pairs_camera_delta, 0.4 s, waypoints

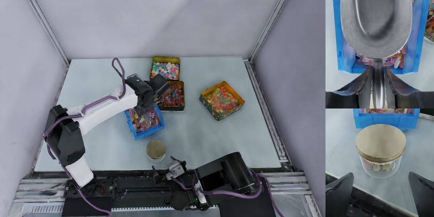R 1 231 803, -46 -72 52, 89 -39 25, 83. L -87 8 816, -24 2 97, 87 -43 23, 17. Camera 859, 1 -53 -85

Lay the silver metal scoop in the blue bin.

R: rotation rx=+0.0 ry=+0.0 rz=+0.1 grip=+1 | L: position x=+8 y=+11 z=+15 rotation rx=-1.2 ry=+2.3 rz=+0.4 grip=-17
